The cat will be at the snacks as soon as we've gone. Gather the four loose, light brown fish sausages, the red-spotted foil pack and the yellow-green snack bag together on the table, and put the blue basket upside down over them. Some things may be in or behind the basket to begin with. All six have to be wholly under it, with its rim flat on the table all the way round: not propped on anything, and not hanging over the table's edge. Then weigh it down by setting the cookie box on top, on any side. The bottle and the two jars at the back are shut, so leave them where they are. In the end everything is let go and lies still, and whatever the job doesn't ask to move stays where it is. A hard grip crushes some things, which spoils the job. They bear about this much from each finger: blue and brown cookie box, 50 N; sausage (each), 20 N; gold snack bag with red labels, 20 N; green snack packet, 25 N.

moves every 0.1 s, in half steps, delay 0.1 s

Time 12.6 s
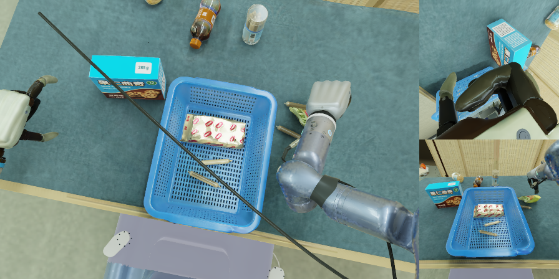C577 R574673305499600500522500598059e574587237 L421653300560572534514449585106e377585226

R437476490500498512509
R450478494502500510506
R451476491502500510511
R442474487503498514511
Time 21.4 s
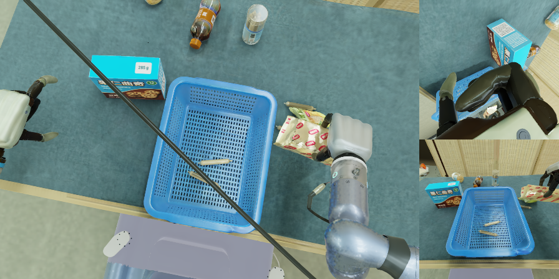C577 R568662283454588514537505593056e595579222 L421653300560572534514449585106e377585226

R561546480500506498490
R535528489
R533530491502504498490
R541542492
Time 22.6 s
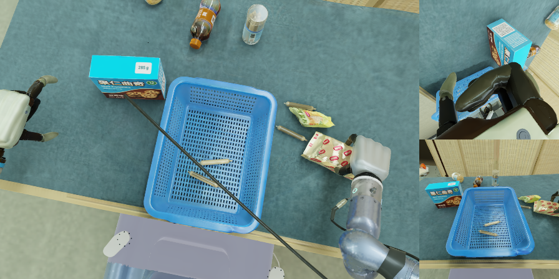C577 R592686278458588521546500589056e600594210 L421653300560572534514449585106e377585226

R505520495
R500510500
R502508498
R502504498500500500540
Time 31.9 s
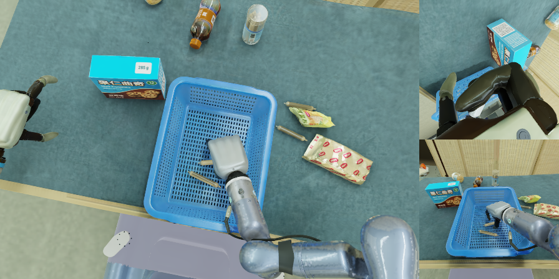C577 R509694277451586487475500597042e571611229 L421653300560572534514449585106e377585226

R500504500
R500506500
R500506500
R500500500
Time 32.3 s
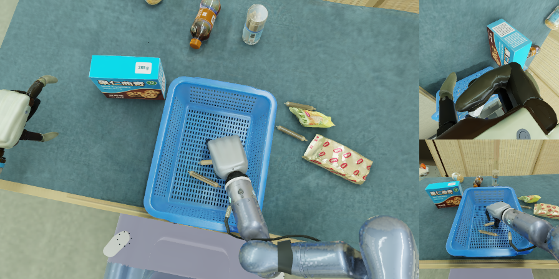C577 R509695278451586488475499597042e570611229 L421653300560572534514449585106e377585226

R500500500
hold
hold
R500502500500500500492
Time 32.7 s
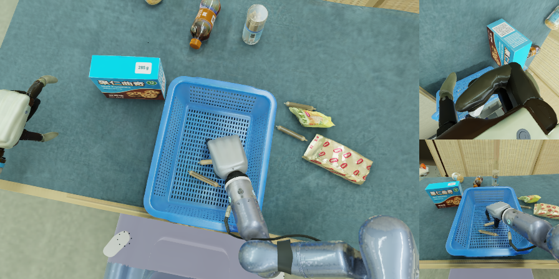C577 R509695278451586488475499597042e570611229 L421653300560572534514449585106e377585226

R500502500500500500492
R500502500500500500484
R500506500500500500484
R500506500500500500486
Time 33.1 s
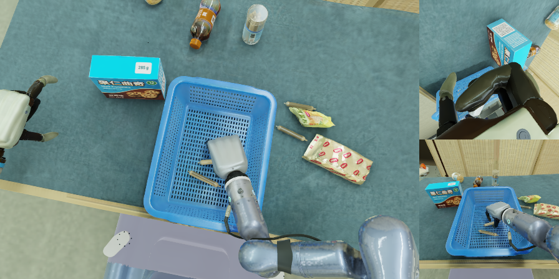C577 R509695278451586488475500597022e570611229 L421653300560572534514449585106e377585226

R500504500500500500493
R500502500502500500493
R500502500502500500494
R500490500500500500495
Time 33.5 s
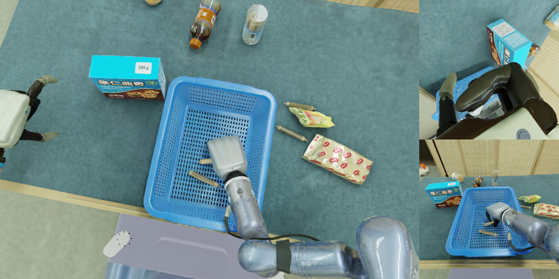C577 R509696278451587488475499597011e570611229 L421653300560572534514449585106e377585226

R502480500500500500495
R501456504
R501442504
R501462506
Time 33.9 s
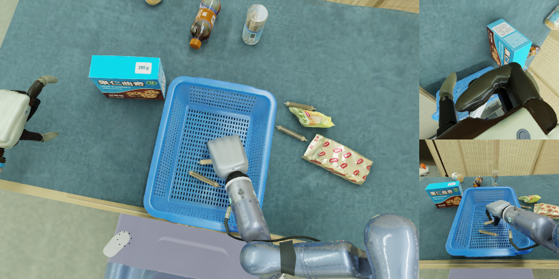C577 R509690277452587487474500597011e571609230 L421653300560572534514449585106e377585226

R503488504
hold
hold
hold
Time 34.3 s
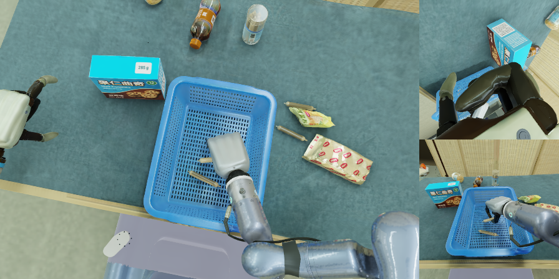C577 R509687277451586488474499597011e573606231 L421653300560572534514449585106e377585226

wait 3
R509480504
R518462509
R533438514502502500494
R542424514502504500494
R559420519502506502494
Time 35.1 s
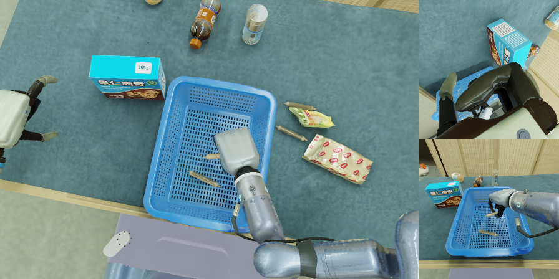C577 R514678279452587488475499597011e578599231 L421653300560572534514449585106e377585226

R571422516502506502494
R575452505501506504494
R571480498500506508494
R570494494497506507494
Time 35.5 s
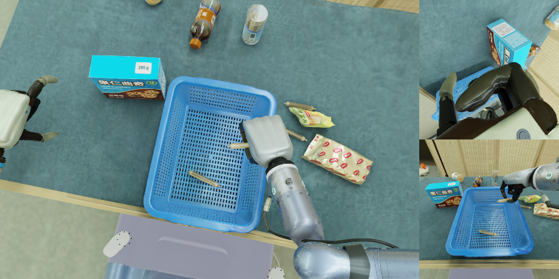C577 R528665282449586492479497598011e589585227 L421653300560572534514449585106e377585226

R570498492497506505494
R569504486497508507494
R570508484497508507494
R543506491
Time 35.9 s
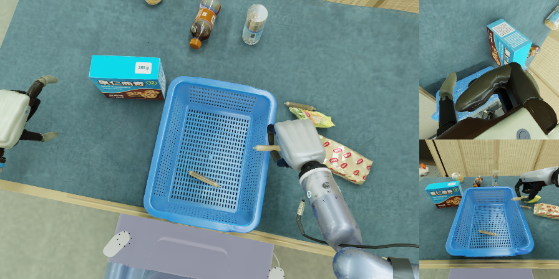C577 R543665280444583494485497599010e599581216 L421653300560572534514449585106e377585226

R543512489498506500494
R554518483498510502494
R570522482498514500494
R545542483498514498494
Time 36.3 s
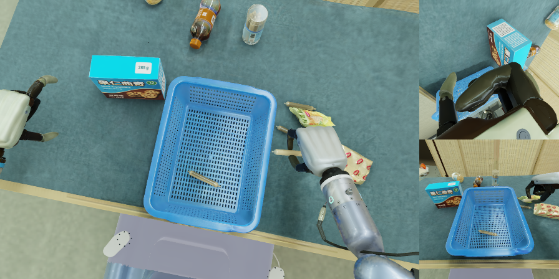C577 R554667277443582496491498600010e603581209 L421653300560572534514449585106e377585226

R524562485499516496494
R511570485497516496494
R504570491497516495494e475570515
R495572493499516494494
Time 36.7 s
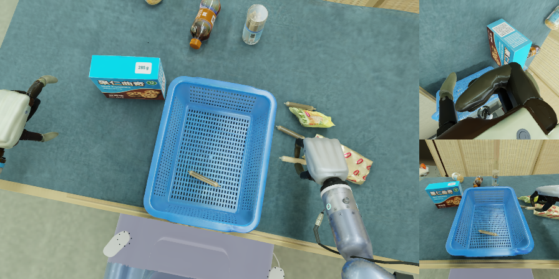C577 R559679275445584502502499600010e603591207 L421653300560572534514449585106e377585226

R486566493499512494494
R489556494499510494494
R489554496499510496494
R493538497500506498494
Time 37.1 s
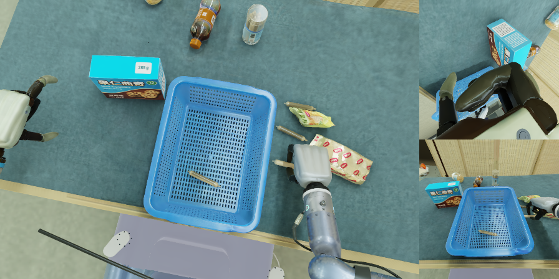C577 R557692274450586506511499599010e596605210 L421653300560572534514449585106e377585226

R498522498
R500508500500502500516
R497506496498500500516
R500500498500500500517
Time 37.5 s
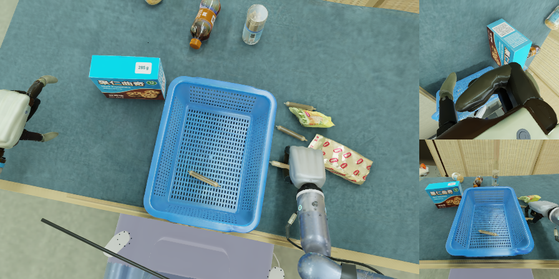C577 R557696274450587507512500599013e594609210 L421653300560572534514449585106e377585226

R500496500500500500510
R500484500500500500506
R500474498
R500452502
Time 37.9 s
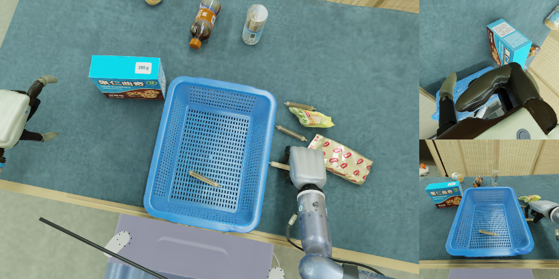C577 R557694273451587506512500599021e594608210 L421653300560572534514449585106e377585226

R500438502
R501458504
R500488500
hold
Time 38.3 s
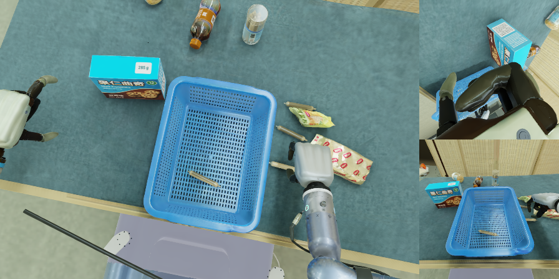C577 R557685274451587507512499599022e597602211 L421653300560572534514449585106e377585226

hold
hold
R493480504501494506500
R485460507502488510500
R472434514503480514505
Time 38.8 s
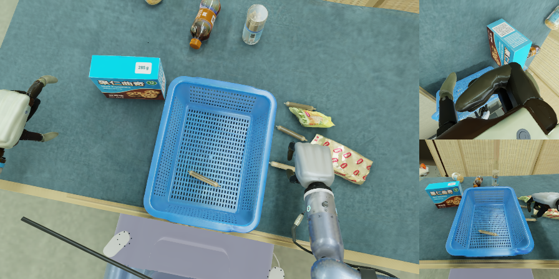C577 R556683274448585505510500600022e598599211 L421653300560572534514449585106e377585226

R458416517504474518505
R437416521506472519506
R420424518504472518505
R416462509502482512508
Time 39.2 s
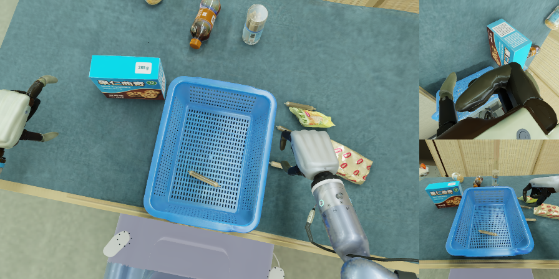C577 R546667277438578498493497600025e602586211 L421653300560572534514449585106e377585226

R425496505501494504507
R424512497496498503505
R451506500
R455512491500500502506
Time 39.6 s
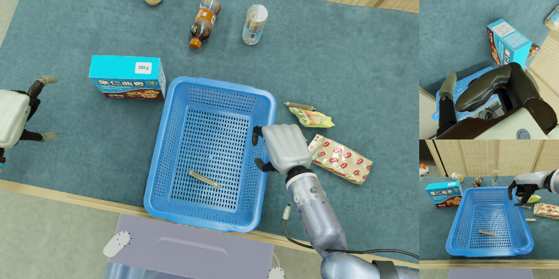C577 R531665278435576494487497599029e597589218 L421653300560572534514449585106e377585226

R447522482502502502506
R434526475
R458516484
R462524485500502498505
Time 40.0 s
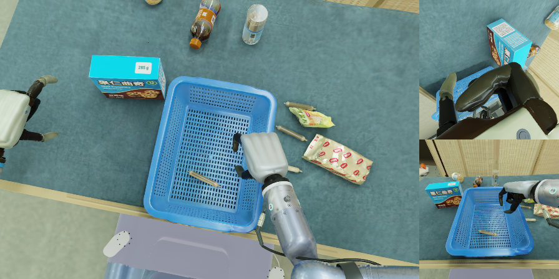C577 R520669274435575494487496599032e590599222 L421653300560572534514449585106e377585226

R457538480499502496505
R445544470
R466528482498502500500
R471530487496502499500
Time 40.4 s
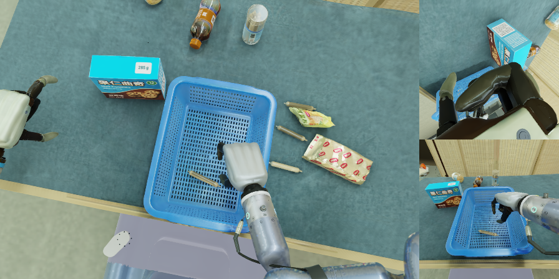C577 R512676270436576494488497599033e581609223 L421653300560572534514449585106e377585226

R473538489
R470538484496500499500
R477530488
R482522493496500499500
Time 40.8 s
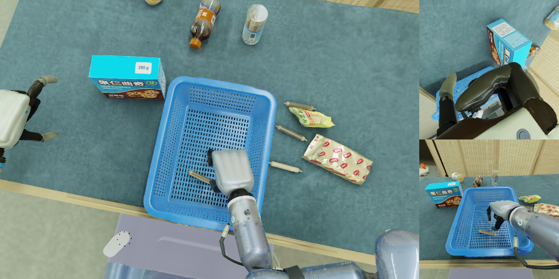C577 R507683268437577493489500599033e575615224 L421653300560572534514449585106e377585226

R487518495e479506508
R487516495
R491514494498500498500
R491512496
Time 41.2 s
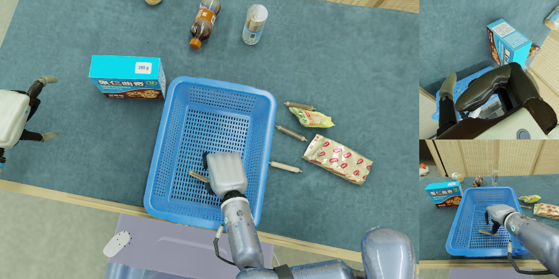C577 R504686267437577492489502599033e572617224 L421653300560572534514449585106e377585226

R493510497
R493510497
R491510498498502500500
R491510498e485498509
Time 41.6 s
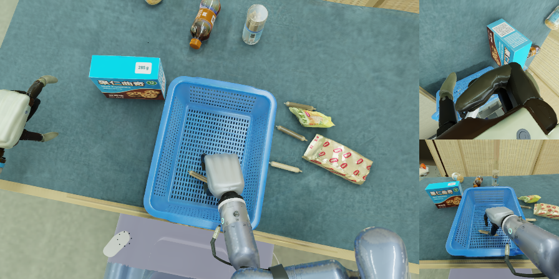C577 R503689266437578492490502599033e570618224 L421653300560572534514449585106e377585226

R496504499e490494510
hold
hold
hold
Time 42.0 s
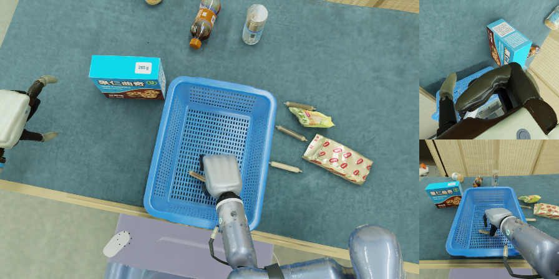C577 R502689266437577491490503599033e568618225 L421653300560572534514449585106e377585226

hold
R500506498
R500510498
R498512498
R498512498
R498512498
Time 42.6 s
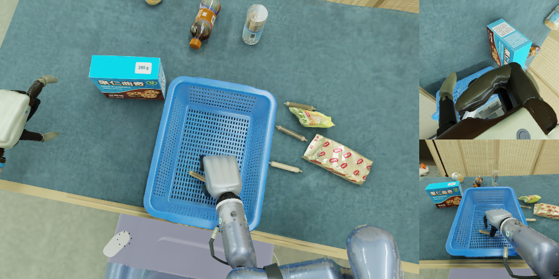C577 R502691266437577492490503599033e568618225 L421653300560572534514449585106e377585226

R498512498
R498510498e493496507
R500508498e491494508
R500506500
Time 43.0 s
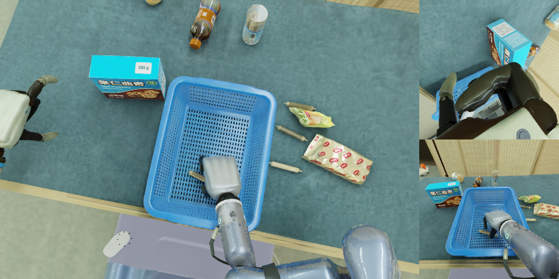C577 R502693266437577491490503599034e567618225 L421653300560572534514449585106e377585226

R500506500
R498506500
R498506498
R498504498
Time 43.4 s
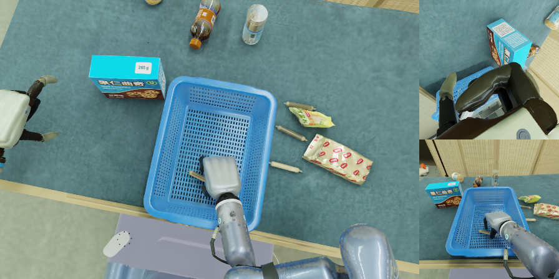C577 R502694266437577492490503599034e566618225 L421653300560572534514449585106e377585226

R498504498
R500506500
R500506498
R498506498e493496507
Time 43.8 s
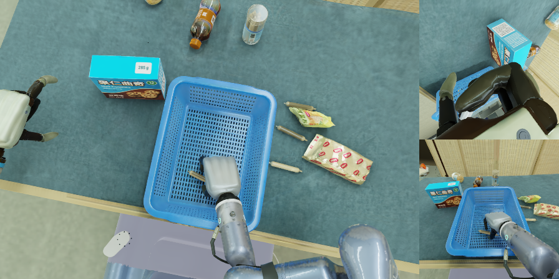C577 R502695266437577492490503599034e566619225 L421653300560572534514449585106e377585226

R500500500
R500500500500500500500
hold
hold
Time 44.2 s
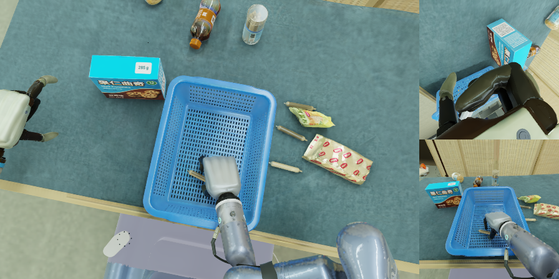C577 R502695266437577492490503600034e565618226 L421653300560572534514449585106e377585226

R500500500500500500492
R500500500500500500492
R500504500500500500484
R500506500500500500484
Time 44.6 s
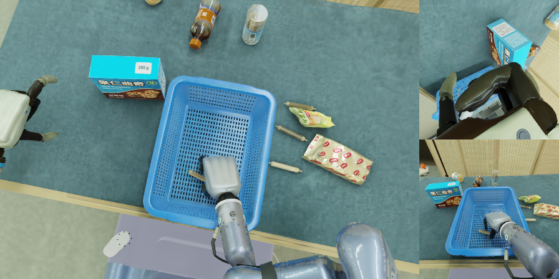C577 R502695266437577492490502600027e565618226 L421653300560572534514449585106e377585226

R498506498500500500489
R498504498500500500495
R500502498500500500494
R500502500500500500495
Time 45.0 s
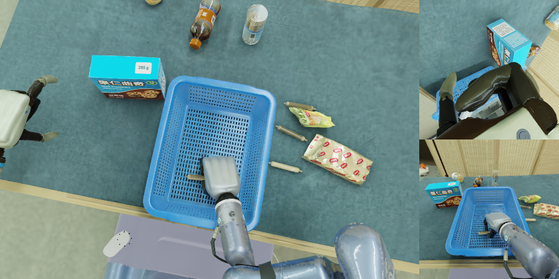C577 R502696266437577492491502600011e565618226 L421653300560572534514449585106e377585226

R500492500500500500495
R500480498
R500458502
R501442504e507468523
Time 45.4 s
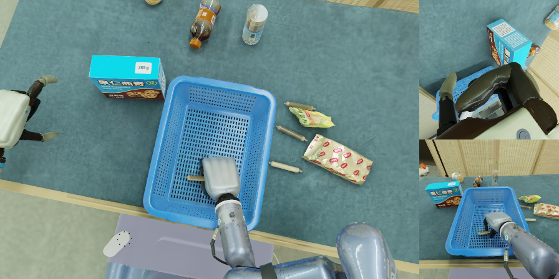C577 R502693265437577492490503599011e565618226 L421653300560572534514449585106e377585226

R501462506e502476518
R501488504
hold
hold
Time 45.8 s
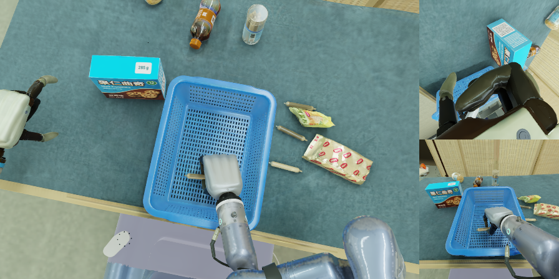C577 R502688266437577492491502600011e566614229 L421653300560572534514449585106e377585226

hold
R512482508
R526466517502498502494
R542446528506496501494
R549434533506496501494
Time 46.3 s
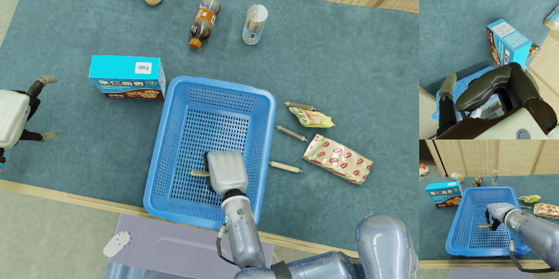C577 R506683268437577492489501599011e571609230 L421653300560572534514449585106e377585226

R561428539506498501494
R569428539505498503494
R568444533504500501494
R564462526502502500494
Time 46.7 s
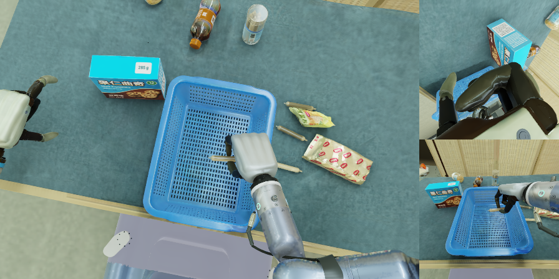C577 R519668276436577495488497599011e584594230 L421653300560572534514449585106e377585226

R557470521500502502494
R536482515
R539490513500504502494
R554494516498506502494
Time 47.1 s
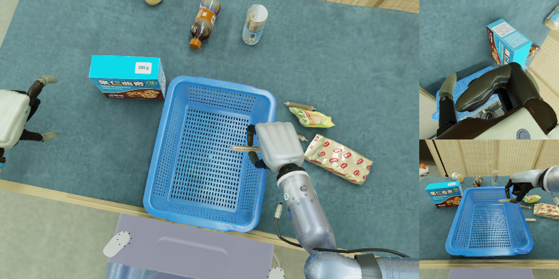C577 R529663279435576496489496599010e592584225 L421653300560572534514449585106e377585226

R574492522500508500494
R541494510
R543504510498506500494
R553510512496508501494
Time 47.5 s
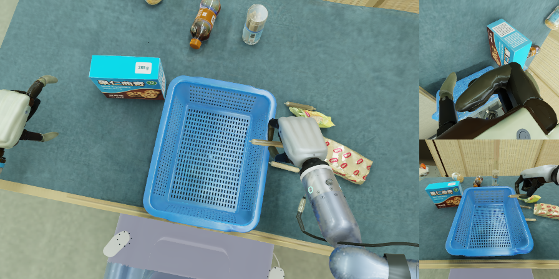C577 R540662282435576498494497600010e597578220 L421653300560572534514449585106e377585226

R575512516498512498494
R542506508
R542508508498506500494
R555512509498506502494
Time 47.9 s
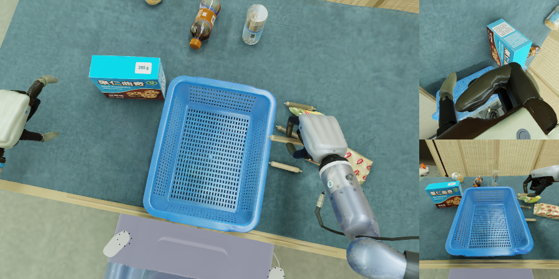C577 R551664285435576501500499600010e600576216 L421653300560572534514449585106e377585226

R574516514498510500494
R542510506
R540510506500504498494
R555514509498506500494
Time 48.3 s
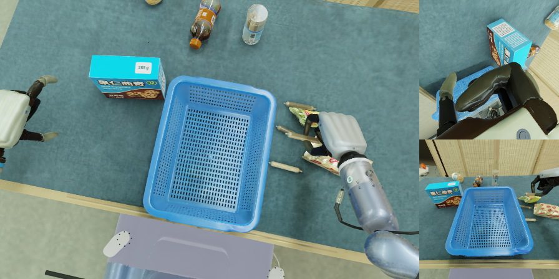C577 R562667287434575504505500600010e602576212 L421653300560572534514449585106e377585226

R572516512498510500494
R542508508
R540510506500502498494
R555514509500504500494
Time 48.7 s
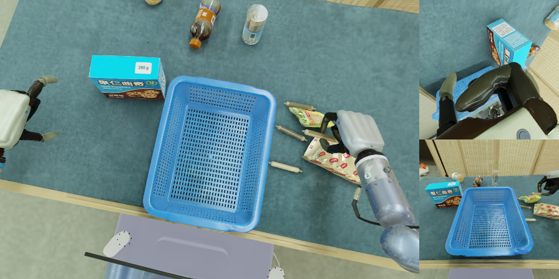C577 R573669289434575506510501599010e604577208 L421653300560572534514449585106e377585226

R571520510500508498494
R540514504
R538514507500502500494
R553518512500504500494
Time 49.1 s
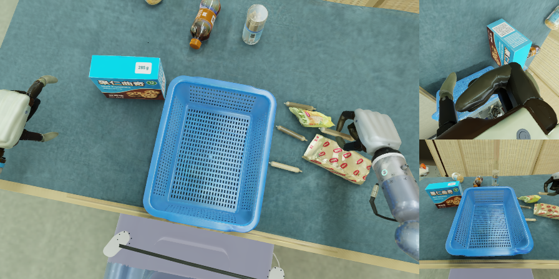C577 R584672291435576509514501599010e605579205 L421653300560572534514449585106e377585226

R571522510500506498494
R538514505
R534524505500504498494
R544534516500508500494
